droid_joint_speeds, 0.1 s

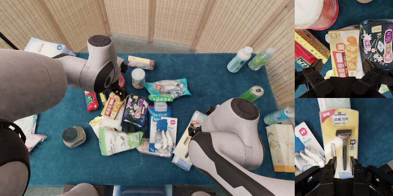R joints 17 -28 -14 -175 -3 142 -7, 265 -211 128, -11 8 -99, -52 -85 -1, 28. L joints 7 9 -17 -138 4 139 -39, 451 169 110, -14 2 -99, -33 -94 2, 85. Camera 147 2 851, 38 1 -93, 6 -100 2

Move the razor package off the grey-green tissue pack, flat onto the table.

[0.03, 0.00, -0.03, 0.00, -0.02, 0.01, 0.00, 0.67, 0.00, 0.03, 0.00, 0.01, 0.04, 0.00, -0.06, 0.00]
